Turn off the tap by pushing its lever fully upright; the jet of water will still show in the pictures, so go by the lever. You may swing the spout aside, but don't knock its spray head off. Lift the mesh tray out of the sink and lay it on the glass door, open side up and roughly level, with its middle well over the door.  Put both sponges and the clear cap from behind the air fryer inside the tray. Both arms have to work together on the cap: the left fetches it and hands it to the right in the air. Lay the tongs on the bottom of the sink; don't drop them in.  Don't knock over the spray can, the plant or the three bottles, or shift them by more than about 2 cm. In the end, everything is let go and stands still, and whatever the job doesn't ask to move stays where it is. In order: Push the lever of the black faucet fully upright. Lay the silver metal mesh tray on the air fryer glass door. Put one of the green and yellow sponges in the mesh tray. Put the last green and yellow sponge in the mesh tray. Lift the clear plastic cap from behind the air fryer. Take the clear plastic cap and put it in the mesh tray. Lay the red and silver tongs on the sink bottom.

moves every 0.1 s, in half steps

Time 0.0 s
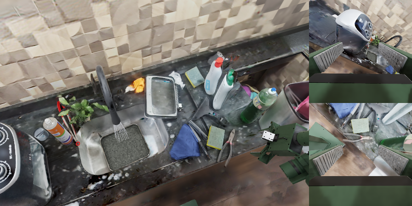C560 R605709322488596527546481587087e645692300 L391641224472561574571461558087e362638150 E500554

Re503500499 B500500497
R503504499499502502500e515500495
R507508498497504503500e530500488
R512512498496506505500e545498484
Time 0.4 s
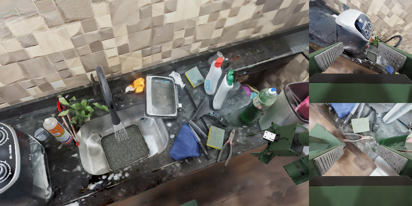C560 R606709322487596526547483587086e648692299 L391641225472561574571461558086e362638150 E500554

R514512497495508507500e559496476
R519514497493510508500e569492473
R520512497494512509500e579486464
R525510497496512509500e587478459
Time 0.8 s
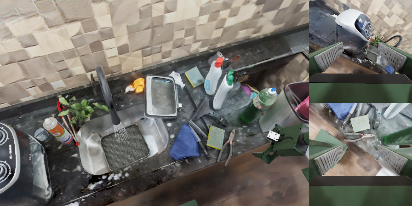C560 R609712321482595523555490583086e666689292 L391641225472561574571461558086e362638150 E500554

R528506500496514509500e592468452
R529502503496514509500e595456451
R530494505498514510500e595444445
R533486509501514509500e594428442
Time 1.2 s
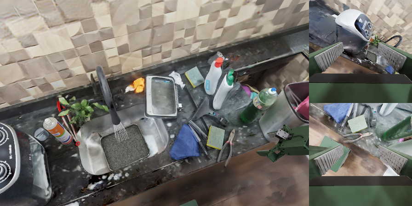C560 R614711322475594524564497577086e686678281 L391641225472561574571461558086e362638150 E500554

R530480510502514507500e585416443
R526474515503512508500e578404443
R522466520505510509500e568392443
R516458519506508507500e557376447
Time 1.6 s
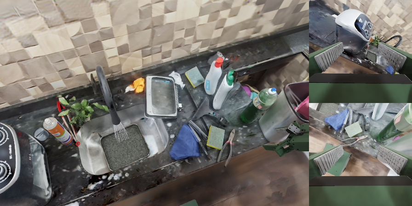C560 R618704326470591530570500571086e702656268 L391641225473561574571461558086e362638150 E500554

R505452519509506504500e542370459
R495446524511504504500e527360463
R483448521509500504500e512360470
R471448519509498504500e495358481
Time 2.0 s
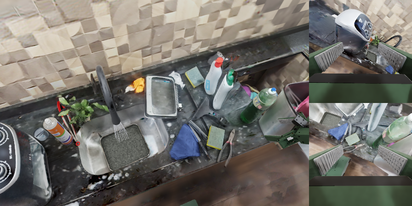C560 R614691331466586537571498570086e707626261 L391641225473561575571461558086e362637150 E500554

R458454514507494503500e478368489
R450448519511492504500e467370496
R435458507507488503500e455374504
R428464502506488502500e445384513
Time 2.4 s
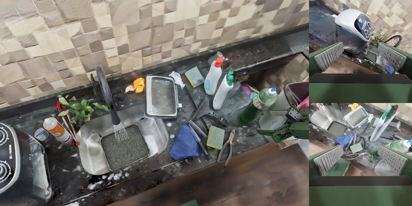C560 R600680333460582540566496575086e699598260 L391641225473561575571461558086e362637151 E500554

R420474495505486504500e438396516
R418480489503484503500e433406519
R419488483500484504500e431420522
R419492477500484504500e431430522
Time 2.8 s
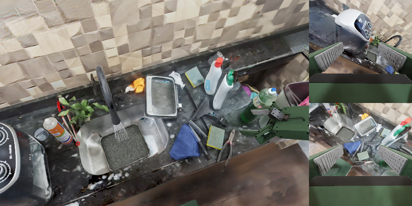C560 R581676330451579536556497582086e685579264 L391641225473561575571461558086e362637151 E500554

R429498474499486502500e436444520
R435502474499488504500e441454520
R445502476499490504500e448464516
R455504478499490502500e458474514
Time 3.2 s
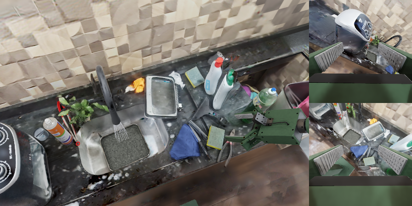C560 R567675325446578531549499587086e673569268 L391641225473561575571461558086e362637151 E500554

R468504483497494501500e470482512
R484504492497498501500e483490506
R494502498e495496502
hold
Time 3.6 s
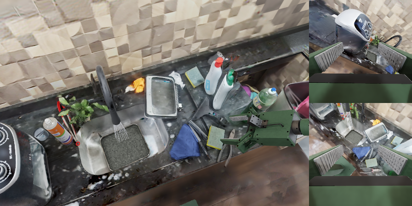C560 R564676323444578529547500588086e669567269 L391641225473561575571461558086e362637151 E500554

hold
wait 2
L505498504498504499500e499494502
L519494512489512500500e496472509
L537490525479522498500e496444520
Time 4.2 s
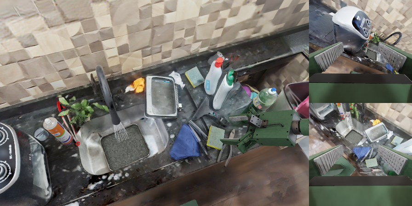C560 R564676323444578529547500588086e669567269 L394640227478565573575464555086e362632153 E500554

L553482540473528498500e498422533
L560484554467532496500e501406548
L566488571462532494500e509398566
L564500588459528495500e519392583
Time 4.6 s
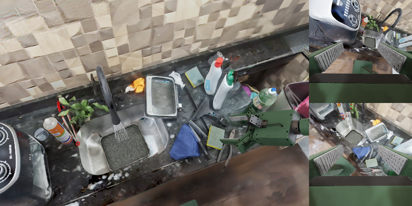C560 R564676323444578529547500588086e669567269 L406636239495580559585472545086e362615162 E500554

L558514605461524495500e531398596
L549532616462518498500e542408607
L535552624465514501500e554418614
L518566623472508506500e559436612
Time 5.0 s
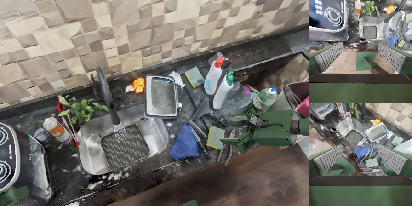C560 R564676323444578529547500588086e669567269 L418644268504595532591483538086e373593187 E500554

L502574615476504512500e562454609
L493576600481504514500e562468598
L487568581488504515500e553480577
L484552556491502512500e543490555
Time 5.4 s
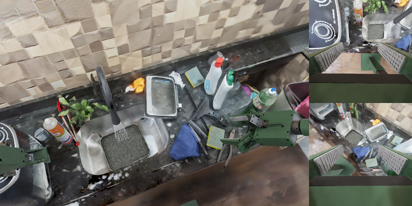C560 R564676323444578529547500588086e670567269 L416659289495598521593497537086e385586206 E500554

L489530532495500507500e525496534
L498510510e508500512
hold
hold
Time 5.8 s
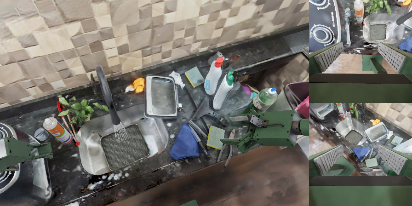C560 R564676323444578529547500588086e669567269 L415661292493598519593500537086e387585210 E500554

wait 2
B505500500
B510500500
B515500501
B518499501
B519499500
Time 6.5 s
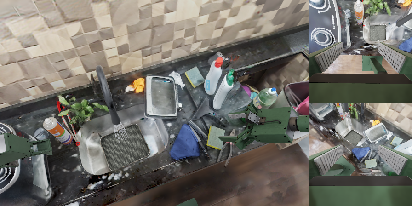C560 R563676326444578529547500588086e668567272 L414661295493598519593500537086e386585213 E500554

B519499500
B519499500
B519499500
B518499500
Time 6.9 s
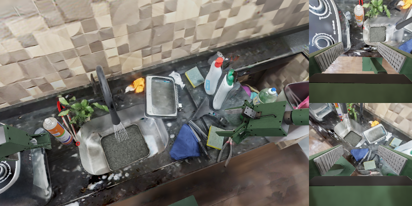C560 R561676331444578529547500588086e666567276 L412661299493598519593500537086e384585217 E500554

B518499500
B518499500
B519499500
B519498500
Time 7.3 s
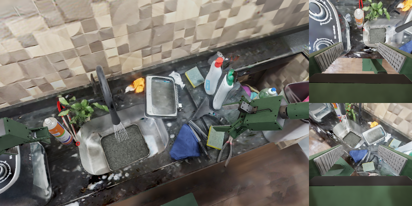C560 R559676335444578529547500588086e665567281 L411661304493598519593500537086e383585222 E500554

B519498500
B519498500
B519499500
B519499500
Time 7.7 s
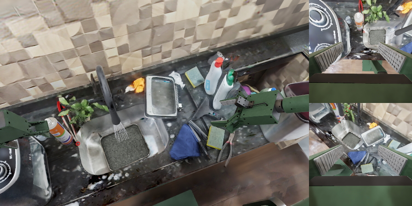C560 R558676340444578529547500588086e663567285 L409661308493598519593500537086e381585226 E500554

B519499500
B518499500
B518499500
B518499500
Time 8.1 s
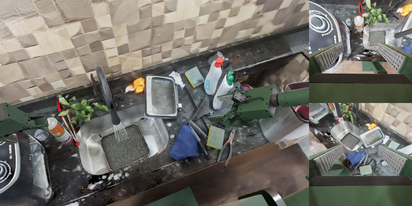C560 R556676344444578529547500588086e661567290 L407661313493598519593500537086e379585231 E500554

B519498500
B519498500
B519498500
B519499500
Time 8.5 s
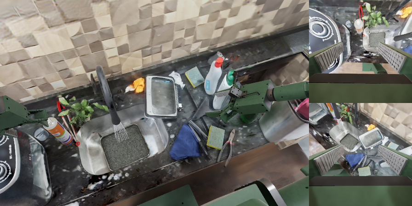C560 R554676349444578529547500588086e660567294 L406661317493598519593500537086e378585235 E500554

B519499500
B519499500
B519499500
B518498500
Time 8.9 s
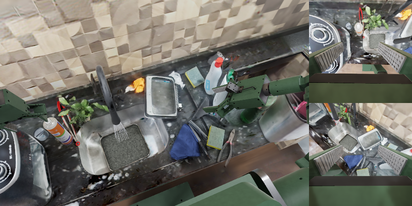C560 R553676353444578529547500588086e658567299 L404661322493598519593500537086e376585240 E500554

B518498500
B518498500
B519499500
B519499500
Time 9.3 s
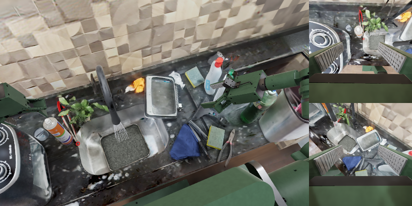C560 R551676357444578529547500588086e657567303 L402661326493598519593500537086e375585244 E500554

B519499500
B519499500
B519499500
B519499500
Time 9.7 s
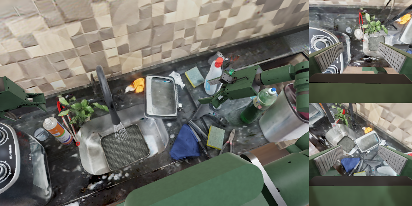C560 R549676362444578529547500588086e655567308 L400661331493598519593500537086e373585249 E500554

B519498500
B518498500
B518498500
B518499500
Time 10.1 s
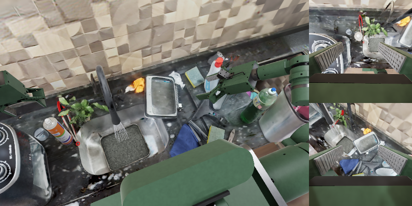C560 R548676367444578529547500588086e653567313 L399661335493598519593500537086e371585253 E500554

B519499500
B519499500
B519499500
B519499500
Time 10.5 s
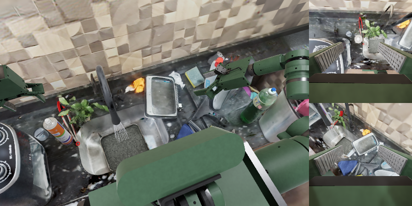C560 R546676371444578529547500588086e651567317 L397661340493598519593500537086e369585258 E500554

B519498500
B519498500
B518498500
B518499500
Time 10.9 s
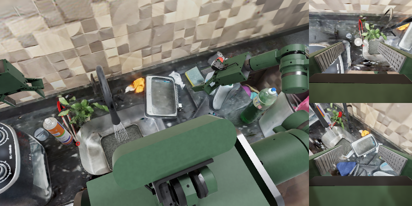C560 R544676376444578529547500588086e650567321 L395661344493598519593500537086e368585262 E500554

B513499500
B509499500
hold
hold
